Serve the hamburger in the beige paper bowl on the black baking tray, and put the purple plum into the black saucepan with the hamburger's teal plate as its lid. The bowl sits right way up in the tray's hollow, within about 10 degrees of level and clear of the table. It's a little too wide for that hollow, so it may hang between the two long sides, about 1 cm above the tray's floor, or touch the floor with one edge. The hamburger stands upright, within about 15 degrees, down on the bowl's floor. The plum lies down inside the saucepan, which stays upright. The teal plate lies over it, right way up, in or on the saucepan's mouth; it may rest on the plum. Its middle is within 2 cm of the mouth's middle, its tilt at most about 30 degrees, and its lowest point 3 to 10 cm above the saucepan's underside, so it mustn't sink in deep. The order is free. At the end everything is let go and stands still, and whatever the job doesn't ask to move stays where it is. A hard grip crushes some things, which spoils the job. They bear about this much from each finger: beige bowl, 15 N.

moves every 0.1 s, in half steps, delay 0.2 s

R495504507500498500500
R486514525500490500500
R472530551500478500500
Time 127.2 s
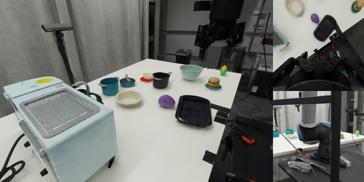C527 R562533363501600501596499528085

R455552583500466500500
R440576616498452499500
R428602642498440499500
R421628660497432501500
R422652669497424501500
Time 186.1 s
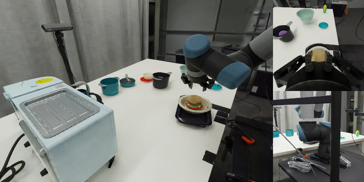C527 R573577407534577554585500447047

R501488503502500501488
R499492502
R500494500
hold
hold
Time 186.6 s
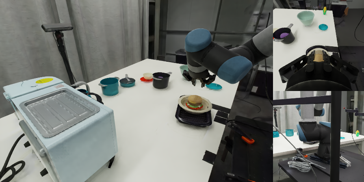C527 R573574409534577554585500447028

hold
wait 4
R509508516498506499500
R533518560499520502500
R574536620500542506500
R628556684503564510500
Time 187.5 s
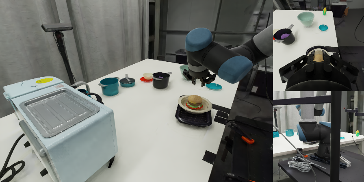C527 R574573409535576555584501446028

R616550662503556508500
R663570689505568510500
R707590697506576511500
R675576659505562508500
R706590656505568508500
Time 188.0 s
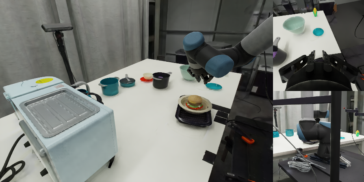C527 R589580431545577545566504425028

R653568608504548506500
R664572597504548506500
R640562575502540505500
R604546553503530503500
R568532535501520503500
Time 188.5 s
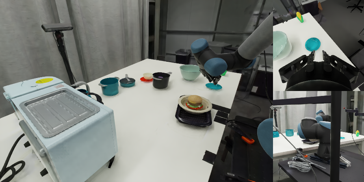C527 R616591453554578531540509409028

R538518519502510501500
R519510512
R510506506
R505504504
R503504503
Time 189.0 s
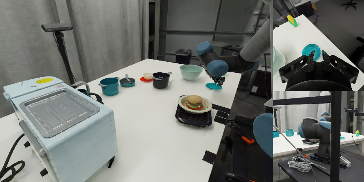C527 R626596458556578527531510405028

hold
hold
hold
hold
hold
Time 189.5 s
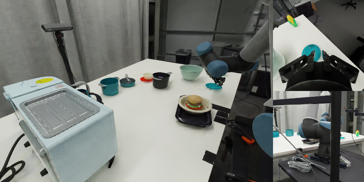C527 R627596458557578527530510405028

R502510501
R507522503
R511532504
R514540503
R516544504
R515544501
R513536501
R509530499
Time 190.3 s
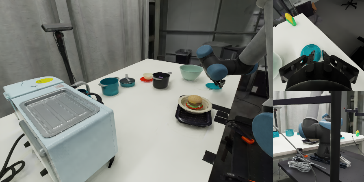C527 R628601459557578527530510405028

R507520498
R505516498
R503510497497500501487
R501508496497500501487
R499506497497500501487
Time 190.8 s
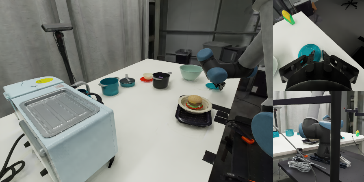C527 R630604460557578527530510405028

R499504497
R499502497500500500493
hold
hold
hold
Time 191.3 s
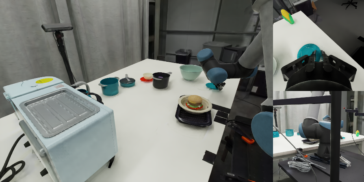C527 R630605460556578526530510405018

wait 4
R501482498
R501462498
R479426498
R459394501
R440368505
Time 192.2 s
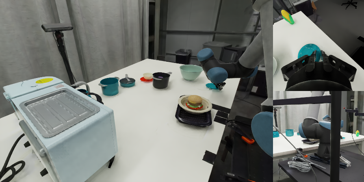C527 R630604459556578526530510405017

R427352506
R421342506
R438374506
R438372506
R455406504
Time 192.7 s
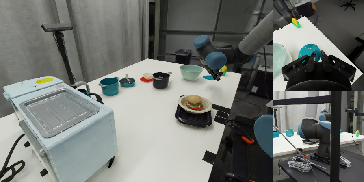C527 R622587459556579525530509405017

R469430503
R481454504
R490470503
R495478502
R499484504
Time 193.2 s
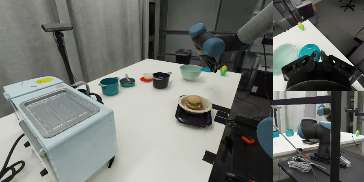C527 R615575459556579525530509405017

R499486504
R499490504
R499494502
hold
hold
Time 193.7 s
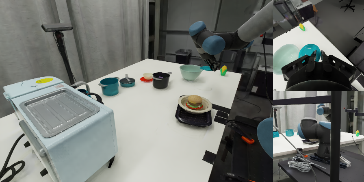C527 R615573460556578526530510405017

R501504498
R501504498
R500504500
R501504498
R501504498
R501504498
R501504498
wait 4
R472502513502496501500
R392502536507482503500
R278504558516462508500
R291502555514464508500
R199504552522450510500
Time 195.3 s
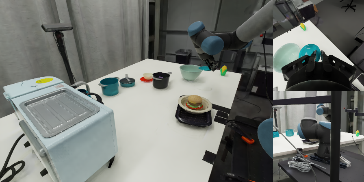C527 R611573461556578529533511406017

R264502536516460508500
R199504519521452512500
R267502509515462510500
R235504493517458513500
R267504483513464511500
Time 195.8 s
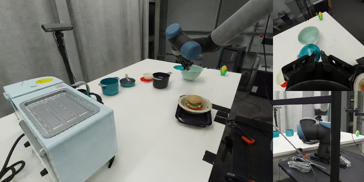C527 R573574468543577547552521417016

R322502483510472508500
R381502486507482505500
R433500491505490504500
R465498495
R483498500
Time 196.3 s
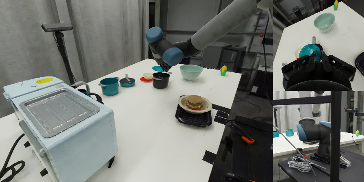C527 R543575466531576558564528428016

R491496501
R495496502
hold
hold
hold
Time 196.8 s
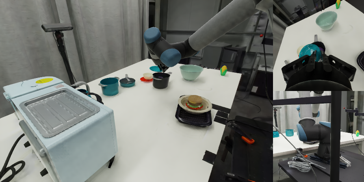C527 R539575466529575559565530430016

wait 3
R509508504
R519516507
R525522512502500501500
R533528515
R534532517
R536534518503500503500
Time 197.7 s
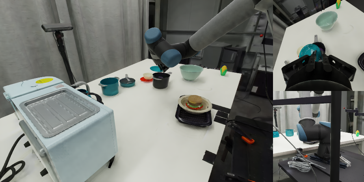C527 R541575467529575559564530430016

R536534518
R529528513
R522526509
R514526503
R508522501
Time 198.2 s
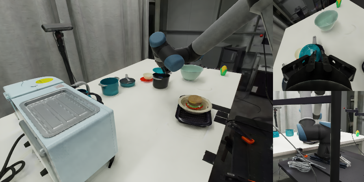C527 R545580470528575560564532430016

R504520500
R504514500500500500512
R503510499500500500512
R503508497500500500512
R503506497498500499512
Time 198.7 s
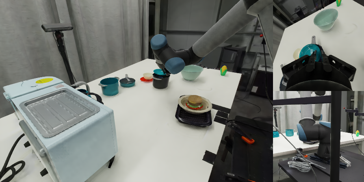C527 R546582471528575561564533430016

R503506497498500499507
R503504499
R503504499
hold
hold
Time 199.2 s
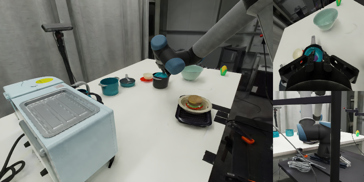C527 R547583470528575560564533430028

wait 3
R500474500
R500448500
R478422502486500508540
R457398505473498515540
R439384509459498523540
R426376508451498528540
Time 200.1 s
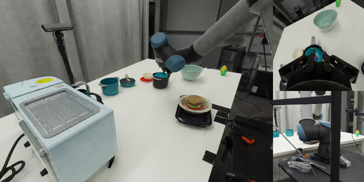C527 R546580470528576558564531430028

R420372508447498531540
R419368505445498532535
R437394503458500525521
R457422501472500517517
R476450501485500511512
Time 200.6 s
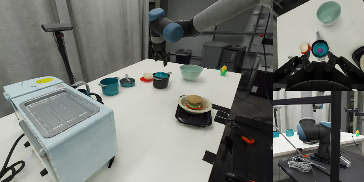C527 R536564471516592537562520424070

R487472501493500506500
R493484502
R497490503
R499492502
R499496502
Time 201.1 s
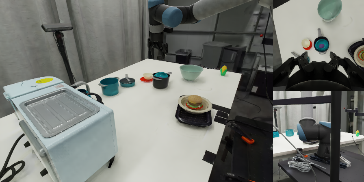C527 R532557471510596528561516422085

hold
hold
hold
R505510504496496500460
R511520511493492502460
R514530514489488502460
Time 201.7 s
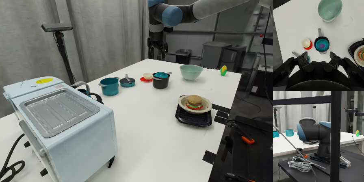C527 R531556472510596528560517422085

R517536517487484501490
R515536517487486501460
R517538517487484501460
R517540517484484502460
R519542518484484502460
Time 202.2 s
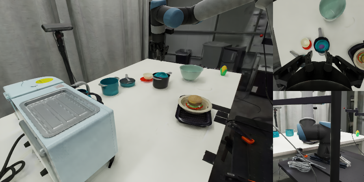C527 R533559474507597524565514425047

R519542518484484502460
R518538515486486503471
R516538515486486503485
R516536515487486501493
R516536515487486501500
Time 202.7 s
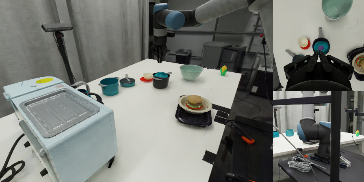C527 R536565476504598517570509430005

R514534514487486501500
R514532514487486501500
R512530513489488502500
R511526511490490503499
R509524510491492501499
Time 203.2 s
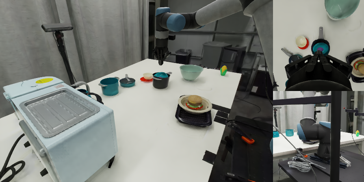C527 R538569479503599511575506434001

R508522507491492501499
R508522507491492501499
R508520507493492502499
R506520507493494502499
R506518507493494502499
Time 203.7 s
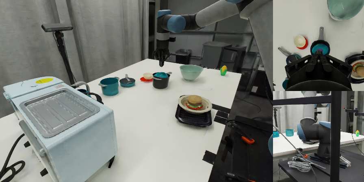C527 R540572480501600507578503438001

R505516504494494500499
R505516504496496500499
R505514504496496500499
R505514504
R503512503496496500499
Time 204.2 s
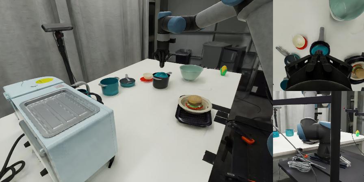C527 R540574481501600504580502440001

R504512501
R504512501496496500499
R504512501
R504512501
R503512503496496500499
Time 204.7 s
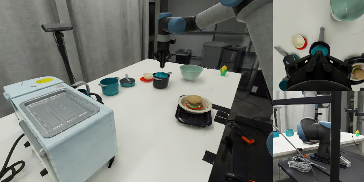C527 R541575482500600503581502441001

R503512503
R503512503496496500499
R503512503
R504510501
R502508501
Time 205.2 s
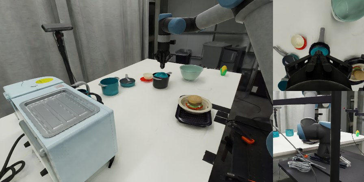C527 R542576482500600502582501442001

R502508501
R500506500
R501506498
R501504498
hold
hold
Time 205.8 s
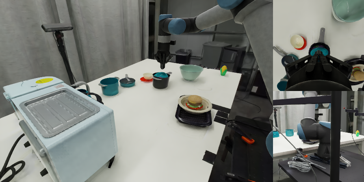C527 R542577483500600501582501443001

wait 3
R500502500
R500504500
R500506500
R500508500
R500510500
R500510500
R500510500
R500510500
R500510500
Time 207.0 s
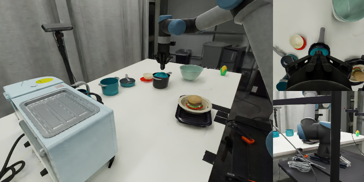C527 R542578483500600501582500443001

R500510500
R500510500
R500510500
R500510500
R500510500
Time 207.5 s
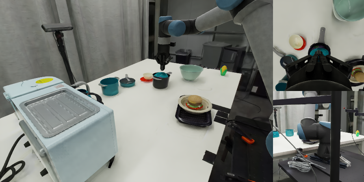C527 R542580483500600501582500443001

R500510500
R501510498
R501510498
R501510498
R500510500
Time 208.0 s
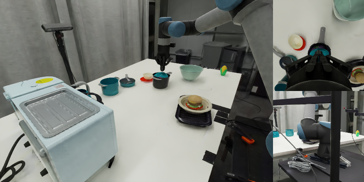C527 R542581483500600501582500443001

R500510500
R500508500
R500508500
R502508501
R502508501
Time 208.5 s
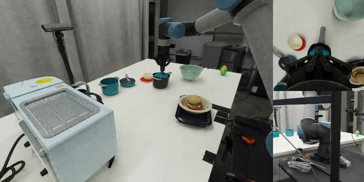C527 R542582482500600501582500443001

R501510503
R501510503
R501510503
R501510503
R501510503
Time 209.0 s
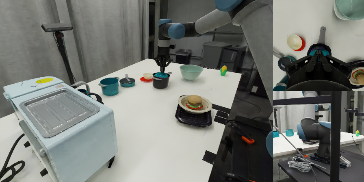C527 R542583483500600501582500443001

R501510503
R501508503
R502508501
R504508501
R504508501
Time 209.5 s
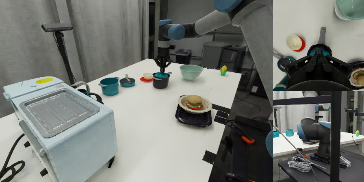C527 R542584483500600501582500443001

R503510503
R501510503
R501510503
R501510503
R501510503
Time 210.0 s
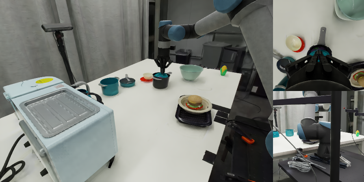C527 R543585483500600501582500443001

R501508503
R502508501
R502508501
R502510501
R502510501
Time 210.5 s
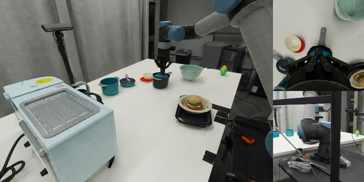C527 R543586484500600501582500443001

R502510501
R502510501
R502510501
R502508501
R502506501
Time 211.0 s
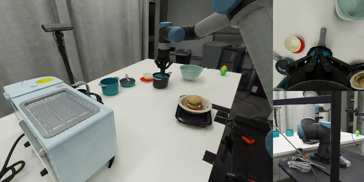C527 R543588484500600501582500443001

R502504501
R500504500
hold
hold
hold
hold
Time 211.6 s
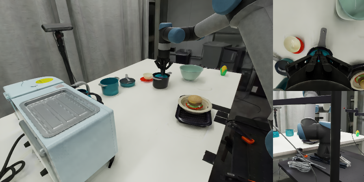C527 R543588484500600501582500443001

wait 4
R502500501
R501502503498498499499
R503504503
R503506503
R502504505
R502502505
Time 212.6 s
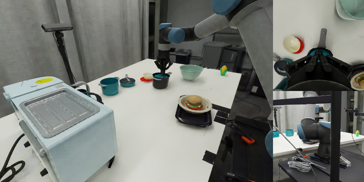C527 R543589484500600500582500443001

R502500505
R502500505
R502498505
R502498505
R500498504
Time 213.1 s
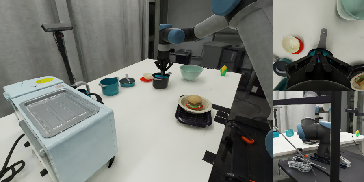C527 R543590484500600500583500444001

hold
hold
hold
hold
hold
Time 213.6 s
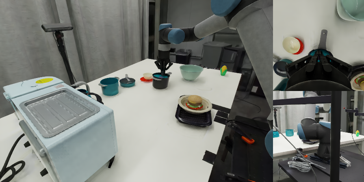C527 R543590485500600500583500444001

R501496498
R501492498
R501486498
R500482500
R498474499
R498468499
R497454497
R496444494
R492416488
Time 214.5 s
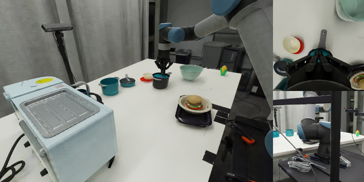C527 R544588485500600499583499444001

R487392482
R487406484
R490428488
R492452493
R495470496
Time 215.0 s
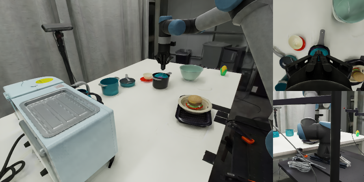C527 R543578483501600499583499444001

R497480497
R496484499
R496486499
R496490499
R498496499
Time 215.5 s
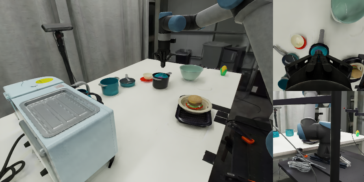C527 R542574483500600499583499444001

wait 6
R500504500
R501504498
R501504498
R501504498
hold
hold
hold
hold
R496462483500500500540
R490420464500500500540
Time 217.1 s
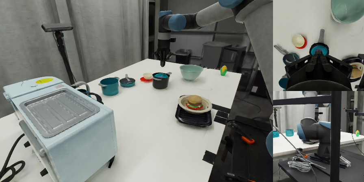C527 R542573482500600500583500444001

R486382447500500500540
R482352435500500500540
R484376447500500500540
R488406463502500501540
R492440477502500501540
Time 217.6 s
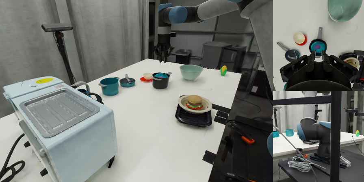C527 R541563477501600499583499444030

R495464490502500501540
R496476494502500501539
R496482499502500501528
R498486499502500501514
R497490501502500501506
